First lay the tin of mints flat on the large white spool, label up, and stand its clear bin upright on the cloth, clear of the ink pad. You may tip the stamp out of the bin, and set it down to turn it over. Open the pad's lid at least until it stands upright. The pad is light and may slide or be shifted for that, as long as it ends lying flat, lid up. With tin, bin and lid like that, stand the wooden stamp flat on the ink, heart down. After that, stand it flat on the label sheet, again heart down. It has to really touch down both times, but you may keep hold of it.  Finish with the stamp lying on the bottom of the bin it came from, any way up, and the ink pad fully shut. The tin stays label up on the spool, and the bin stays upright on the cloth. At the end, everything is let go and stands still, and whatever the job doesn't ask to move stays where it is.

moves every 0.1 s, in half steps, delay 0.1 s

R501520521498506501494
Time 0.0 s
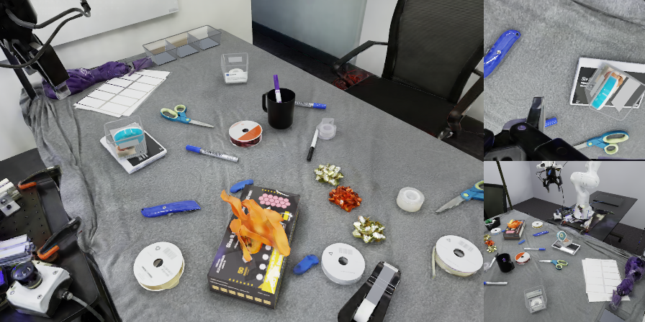C543 R413571375491597524424478561088e306493320

R503542544496514501494
R504558560494518502495
R505568575494520502493
R506570578495522504493
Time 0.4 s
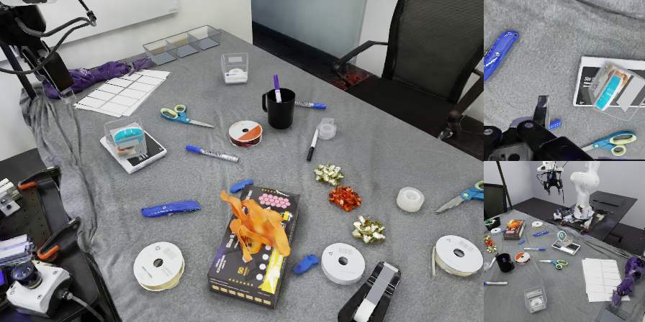C543 R414577380492597522427479565081e308491321

R506568578495524504493
R505568576495524504495
R508568578495524504495
R507568576495524504495
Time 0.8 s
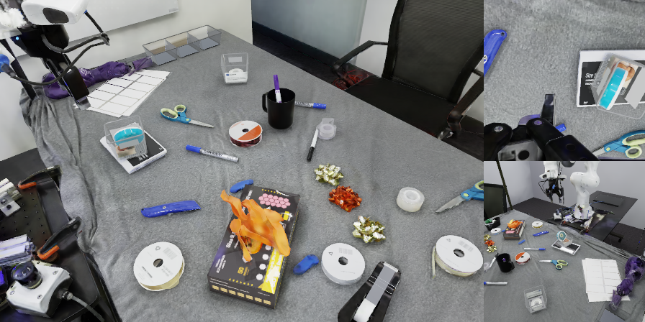C543 R414587390493598520435480573071e316486326

R507570576495524504493
R507570576493524505493
R507570576493524505494
R507570576493524505494
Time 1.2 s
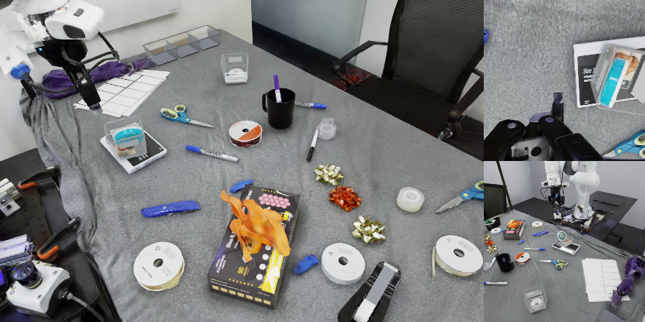C543 R414597400494598518443482580062e326480333

R510570577495524504494
R510566573494522502495
R512548557494516502500
R511540551497514503494
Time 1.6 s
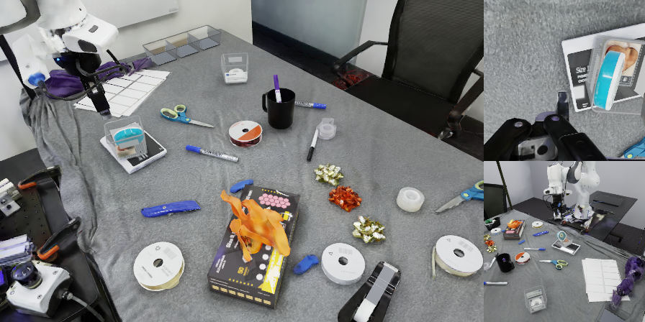C543 R414608410494599515453484587056e337477344

R513532549497514503494
R511528545499514503494
R511526543498512501500
R509524537498510501500
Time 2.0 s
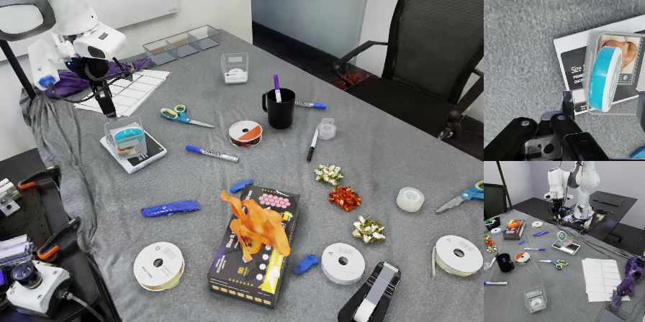C543 R415612415494599513457485589050e343476350

R507520533500510500500
R507516532501510502500
R506514530501508502500
R506512530500508500500
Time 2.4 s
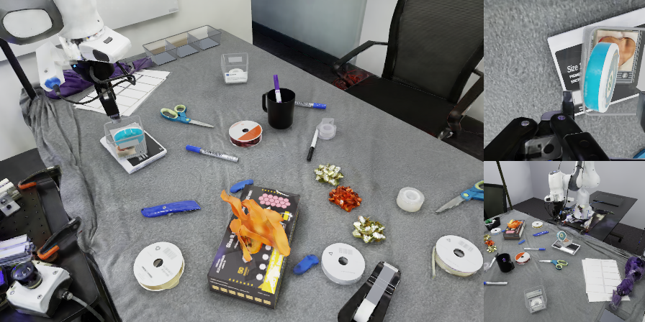C543 R415615417494599512460486591050e347476354

R505512528500508500500
R504508524502506499500
R503504520
R504502518
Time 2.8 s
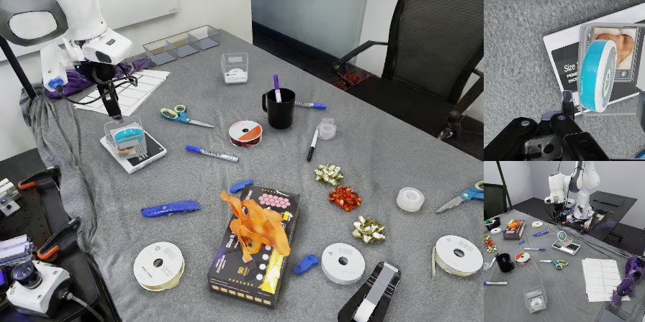C543 R416617419494599512462487591050e349476357

R503500516
R503498516
R501498515
R502500512
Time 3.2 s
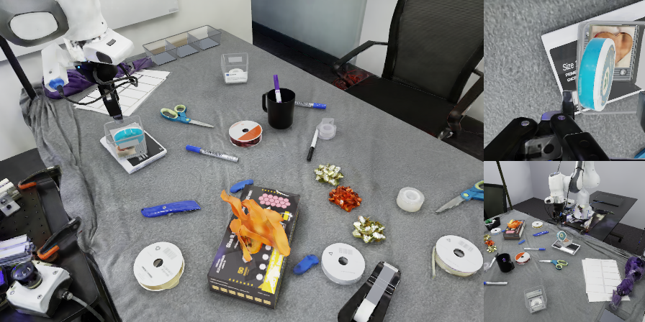C543 R416617420494599513463486592050e349476357

R501500508
R501502504
hold
hold
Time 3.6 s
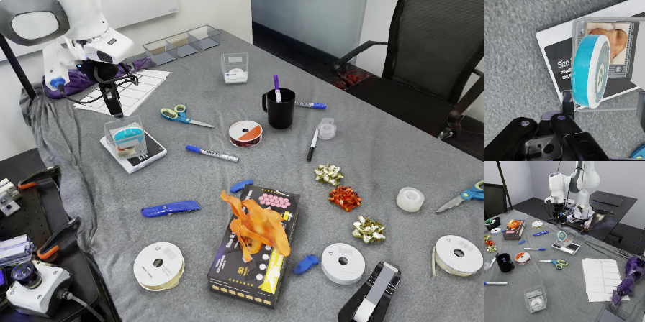C543 R416617421494599513463486592050e350476358

hold
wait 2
R501512497512500504500
R502526495523500511500
R506538487532498514500
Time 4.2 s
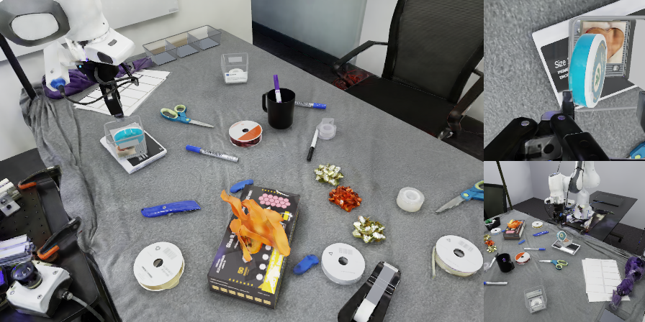C543 R416617422493598516465482592050e351476358

R509548478536496513500
R511552477536494513500
R511552483537494510500
R508544497526492508500
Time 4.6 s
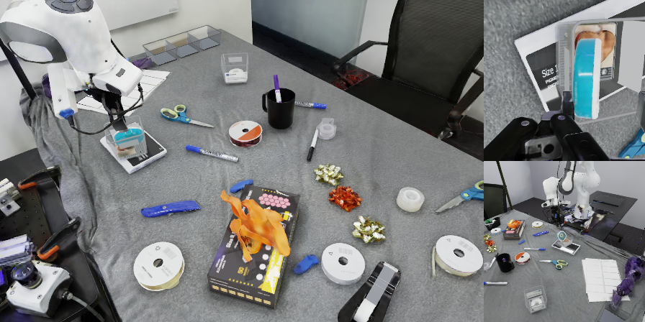C543 R416625419485592537469460586050e357477362

R505538509518492504500
R501534516511492502500
R498532520510492503500
R499522515505494502500
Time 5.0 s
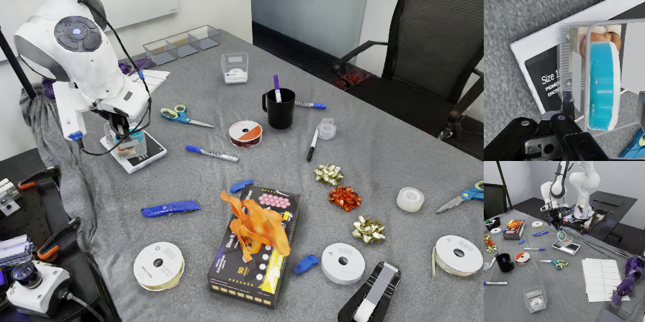C543 R417630420483588543469453583050e362479368

R500514511504494501500
R500504506504494501500
R498498507504496501500
R499496504
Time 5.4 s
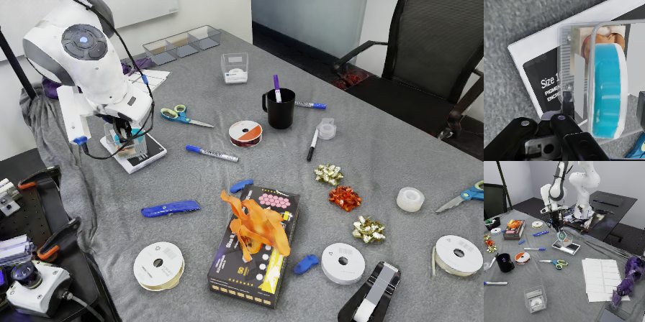C543 R417633421482588544469453582050e364480371

R497496503
R499496503504496499460
R500498500502498499460
R499498498502498499460
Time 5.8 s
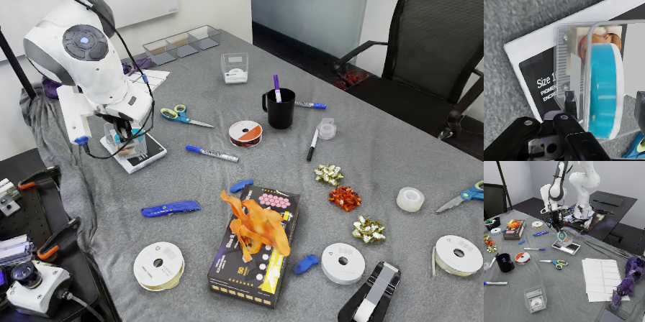C543 R417632422482588545467452581036e364481371

R501498497500500500463
R501498497500500500474
R501498497500500500477
R501498497500500500477
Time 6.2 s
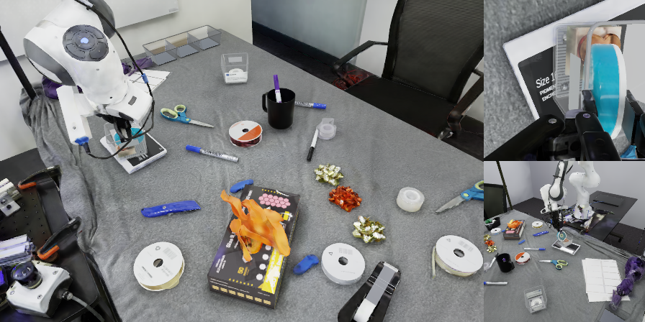C543 R417632422481587545467452581023e364480371

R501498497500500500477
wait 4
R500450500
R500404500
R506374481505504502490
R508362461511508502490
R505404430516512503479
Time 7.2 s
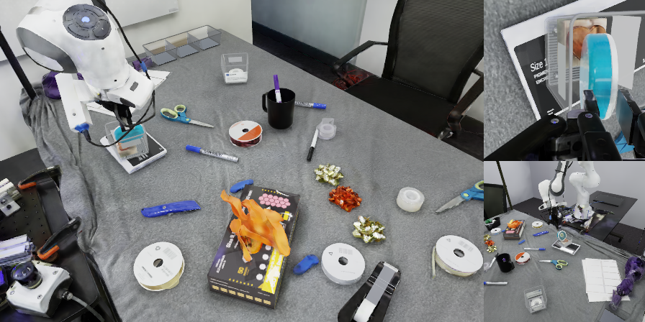C543 R420620421481587545466451581010e359478362

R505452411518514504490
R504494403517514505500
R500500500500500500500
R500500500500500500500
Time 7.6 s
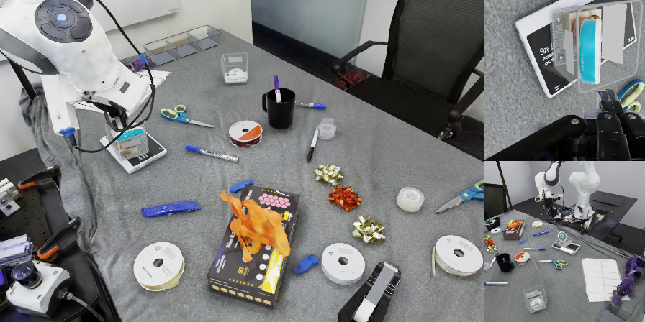C543 R423613409483583553472444578000e352476351

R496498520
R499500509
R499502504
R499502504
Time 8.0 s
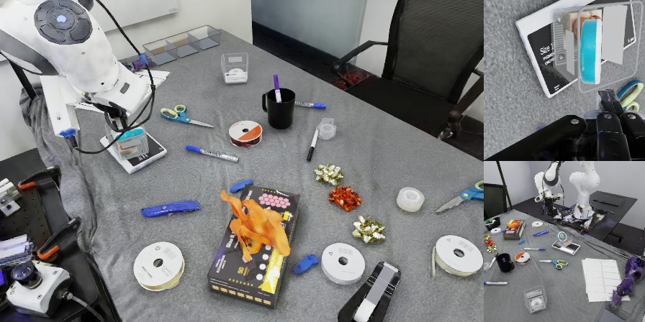C543 R423613410483583553471444577000e352476351

R491522522484500497525
R483544542470496492525
R475564557457492487540
R469580562449490486537
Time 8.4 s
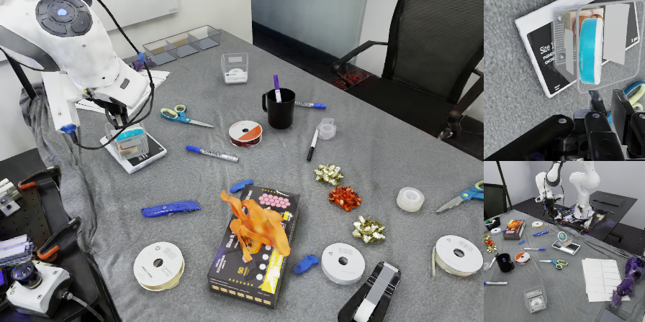C543 R422614413484586549469449580017e353476353

R469590557449490486540
R475594551452490485539
R487576536464494487529
R498566526476496491521
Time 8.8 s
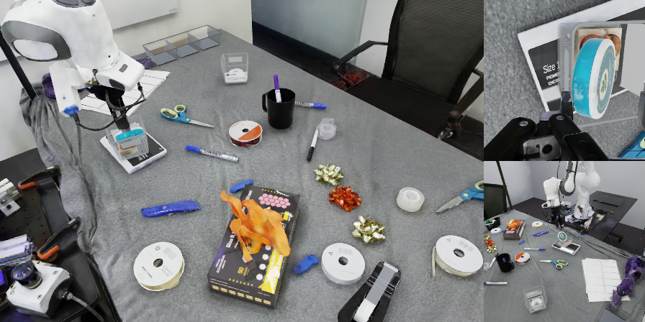C543 R416625422488596527462470587056e357477364

R506556517485500495511
R508552512492500494500
R507552514494502496500
R501554516
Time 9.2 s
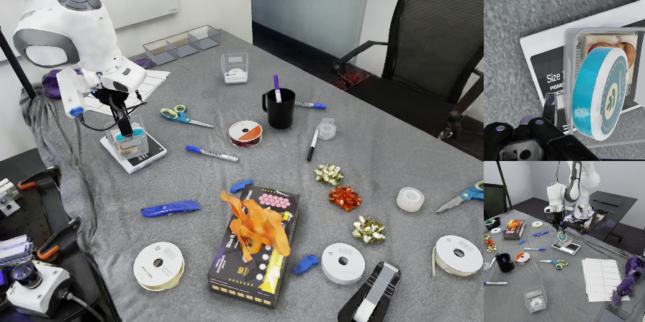C543 R416633424489598519460478589072e361480373

R501556516
R503544514
R504540511
R506536511
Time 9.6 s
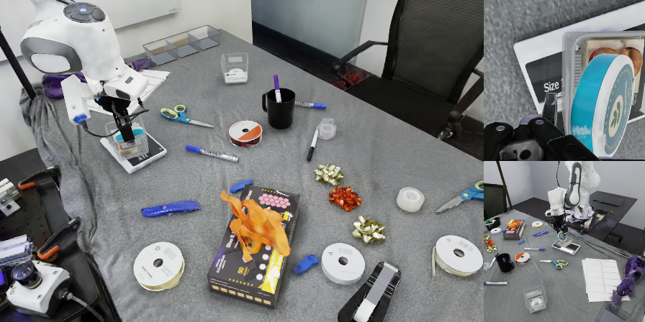C543 R415638426489598519461478589072e364482378

R505534509
R505528507
R506528506
R506528504
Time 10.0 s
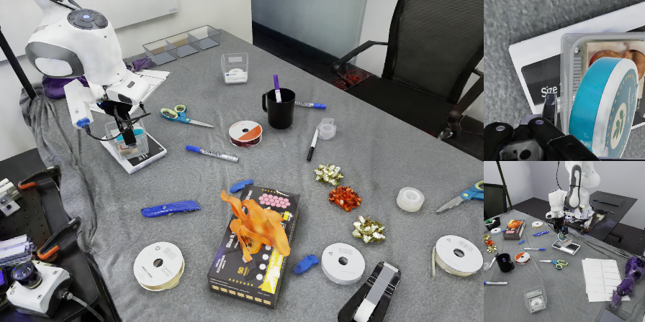C543 R415641427489598519460479589072e366484382

R506528504
R504530505
R504526505
R506522504
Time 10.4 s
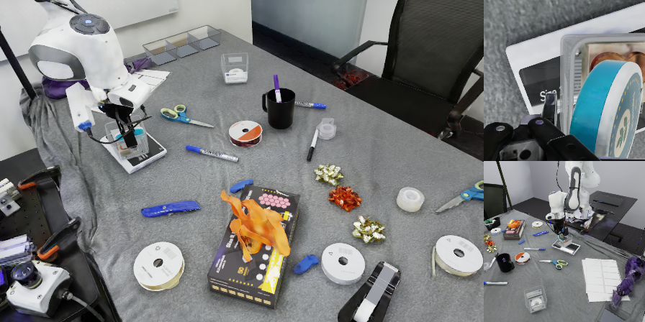C543 R415644427489598519460478589072e367485384

R505516502
R507512502
R506510500
R504510501
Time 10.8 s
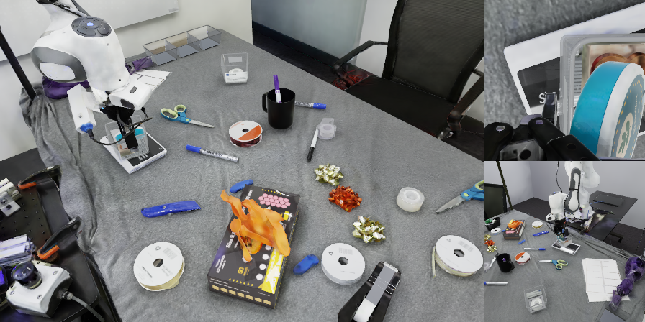C543 R415645428490598519460479589072e368486385

R503508501
R502506499
R502504499
hold
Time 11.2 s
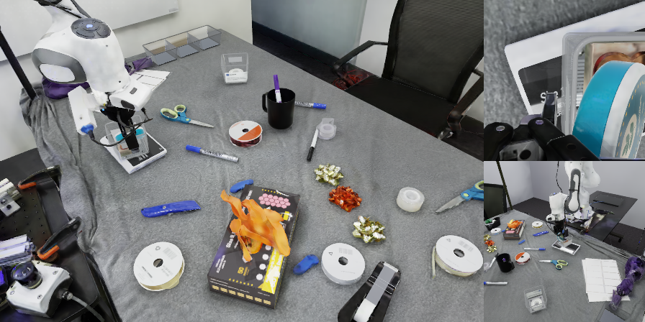C543 R415646428491598518460479589072e369487386

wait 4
R499496498
R501494496
R502492493
R502490493
R503488490500500500493
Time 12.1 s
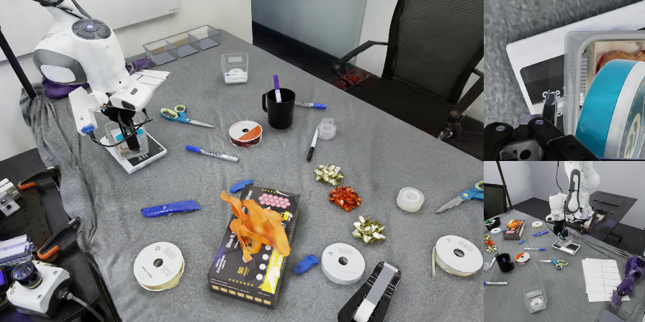C543 R416646427491598518460480589072e369487386

R503486490500498500493
R502484489500498500490
R502482489
R502482487500498500491
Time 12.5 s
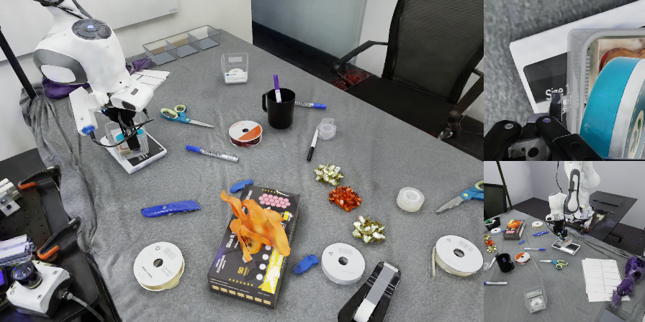C543 R417646427491598519461480590060e369487386

R499482485498498501495
R497482484498496501492
R496482482
R492482482499498503492
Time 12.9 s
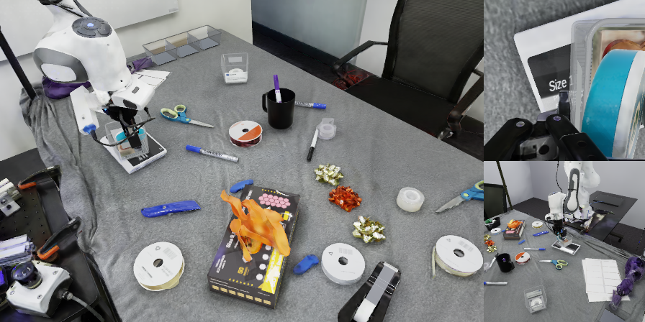C543 R418645427492598519460480589053e369487385

R489484481499500503495
R488484483499500504492
R487486486
R487486488
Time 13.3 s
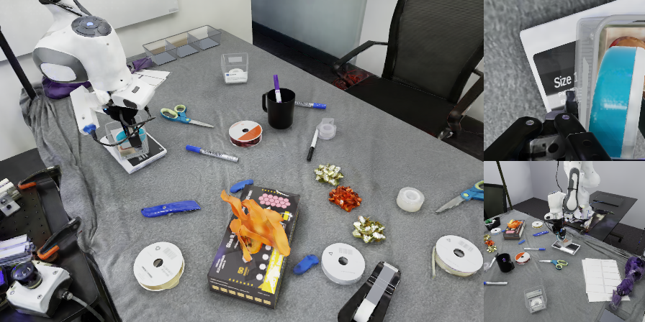C543 R419644426493598519460480589044e369486384

R485488488
R485488488
R486488490
R490490495
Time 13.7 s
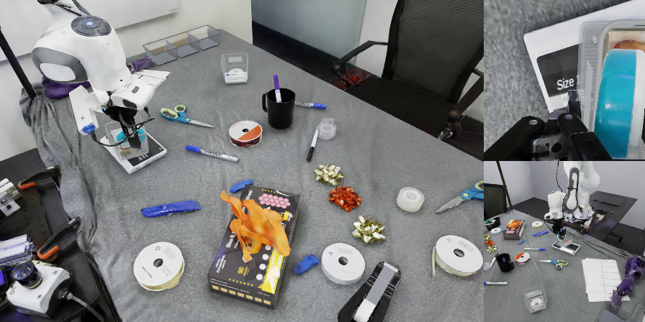C543 R418644425492598518460480589042e368486383

R493494498
R496498501
hold
hold
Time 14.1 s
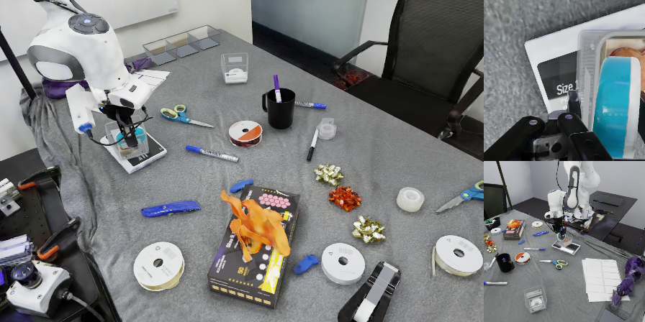C543 R417642424491598519460479589042e367484382

R501504502
R501504502
R501504502
R501504502
R501504502
R501504502
R501504502
R501504502
R503504501
R503504501
R504502501
R505502502
R505500502
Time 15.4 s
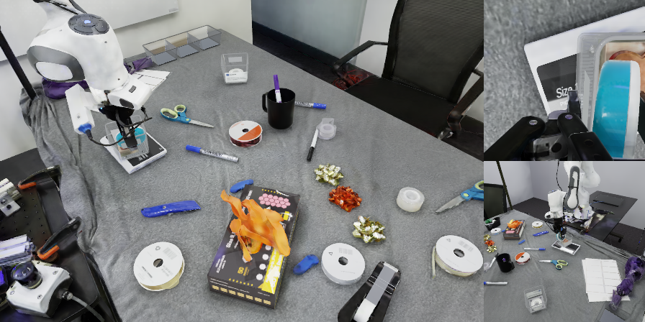C543 R416643424490598518460479589042e367485382

R505500502
R504500501
hold
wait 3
R499480503504500501519
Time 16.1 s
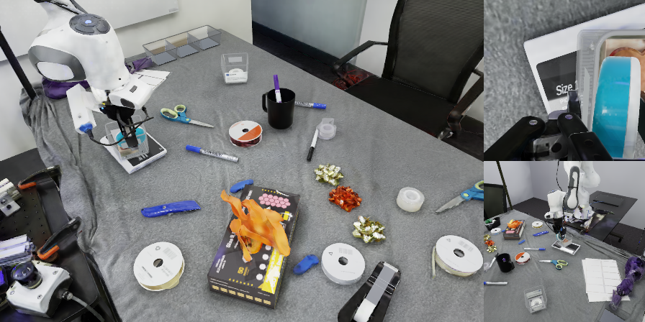C543 R417643424491598518460479589042e367485382

R498458505508500504519
R497436503515500505519
R494416500520498510509
R490428497518498509500
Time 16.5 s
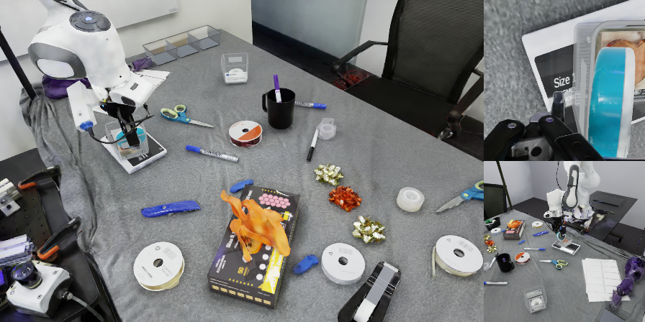C543 R418639425490597522462476589064e366483379

R488448491513496506500
R483470487508494504500
R480484486503494503500
R483490487503494503500
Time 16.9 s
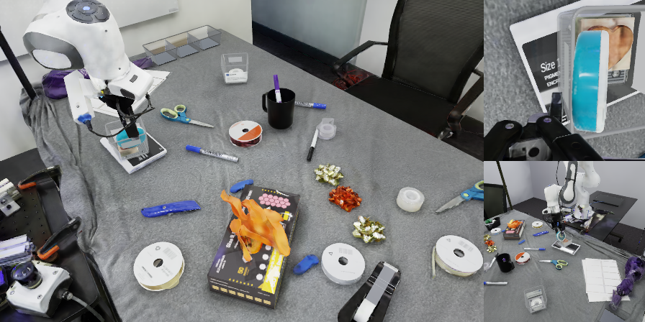C543 R419633426488596527463471588064e363481374

R483490489503494503500
R488488491
R494488494
R497490497
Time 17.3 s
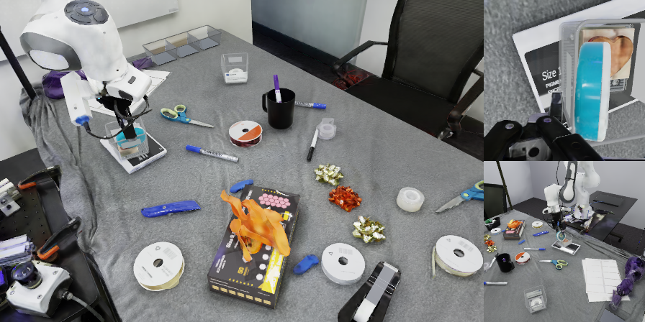C543 R417633424486595527461470587064e363480373

R498496501
hold
R499504503
R501504502
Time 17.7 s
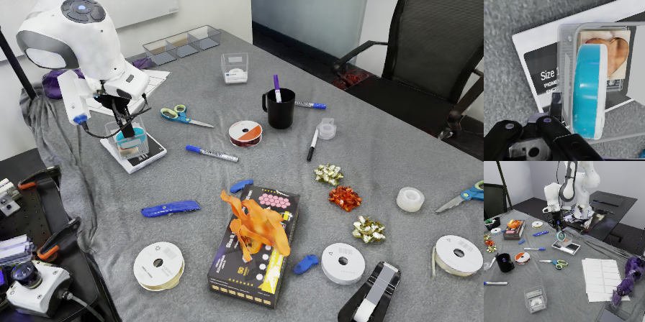C543 R417631424486595528461469587064e362480371

R502504499
R502504499
R502504499
R502504499
R502504499
R502504499
R503506501497500499488
R503510501497500499488
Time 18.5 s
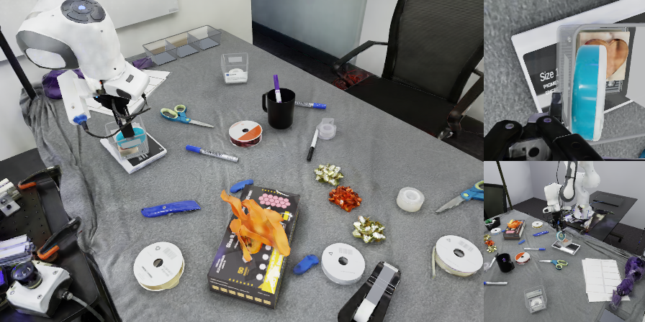C543 R416632424486595528461469587061e362480371

R503508501499500498479
R503506503499500498488
R506504504499500498489
R506502504
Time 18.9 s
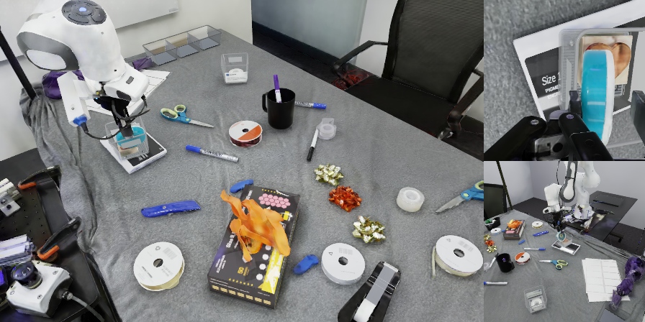C543 R416633424486595527461469587040e362480372

R506500506
R506500506
R506500506
R506500504
R506502504
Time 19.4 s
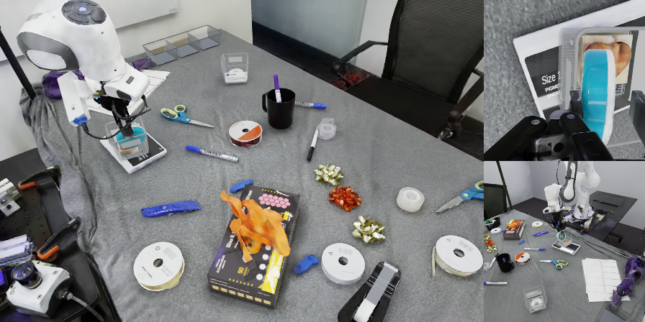C543 R416632424486595527461470587040e362480372

R503502503
R501502502500502500488
R501500502500502500488
R499500503500502500490
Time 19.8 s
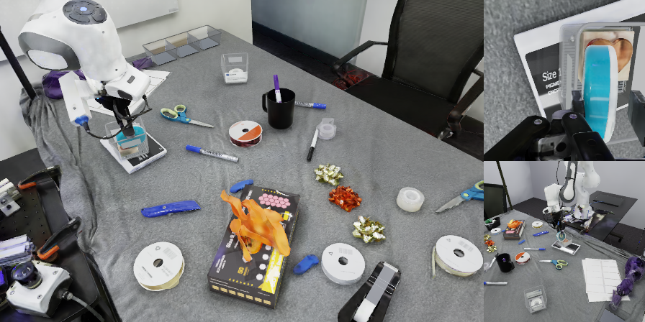C543 R417633424487595527460470587032e362480372

hold
hold
hold
hold
hold
